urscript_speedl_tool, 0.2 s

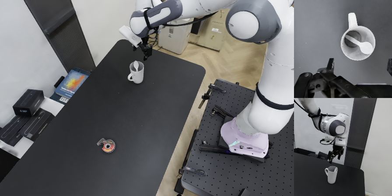R -39 730 714, -11 99 -8, -65 -1 76, 88. Camera 944, 0 86 51, 100 0 0

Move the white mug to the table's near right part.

speedl(in_tool([0.005, 0.018, 0.036, -0.02, 0.02, 0.17]), a=5)
rq_move(0)
